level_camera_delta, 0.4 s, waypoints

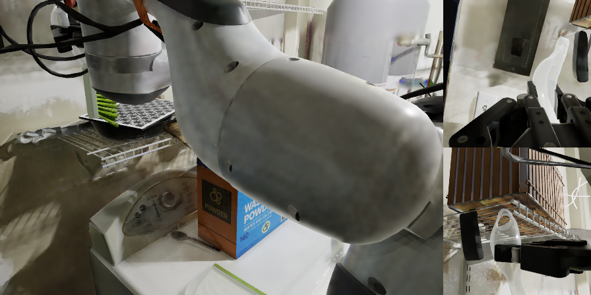R -309 -11 638, -85 -12 52, 53 -24 81, 20. Camera 585, 0 34 94, 100 0 0

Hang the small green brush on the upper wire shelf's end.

R490477511498502506480
